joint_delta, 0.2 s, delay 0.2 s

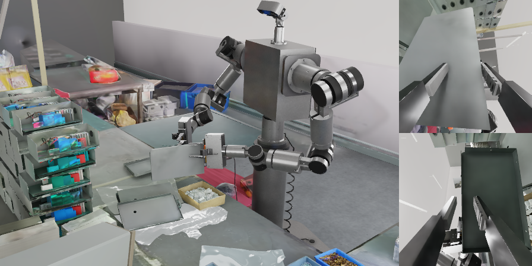R joints 121 -69 11 84 66 19 -116, 424 -91 227, 55 83 -1, -4 1 -100, 24. L joints -72 -105 140 -86 79 7 -138, 388 -13 216, 71 -69 -14, 0 -20 98, 47. Camera 951 1612 924, -32 -88 -34, -94 35 0

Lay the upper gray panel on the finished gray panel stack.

R494495496495502525495501 L499503504501499501500489
